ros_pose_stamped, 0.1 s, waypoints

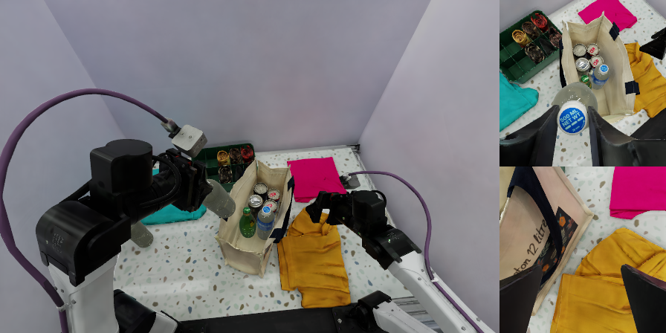R 300 -197 231, 83 28 -48, 14 -94 -32, 85. L 249 138 490, 70 -53 -48, -60 -80 1, 30. Camera -42 51 901, 62 -4 -78, -9 -100 -2
right_pose: {position: {x: 0.2998, y: -0.1970, z: 0.2315}, orientation: {x: -0.859, y: 0.020, z: -0.480, w: 0.176}}
right_gripper: {position: 0.0852}
left_pose: {position: {x: 0.2491, y: 0.1385, z: 0.4901}, orientation: {x: 0.816, y: -0.268, z: 0.484, w: 0.166}}
left_gripper: {position: 0.0302}

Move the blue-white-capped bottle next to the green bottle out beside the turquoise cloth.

right_pose: {position: {x: 0.2999, y: -0.1971, z: 0.2316}, orientation: {x: -0.859, y: 0.020, z: -0.481, w: 0.176}}
left_pose: {position: {x: 0.2526, y: 0.1783, z: 0.5201}, orientation: {x: 0.791, y: -0.230, z: 0.547, w: 0.148}}
left_gripper: {position: 0.0000}
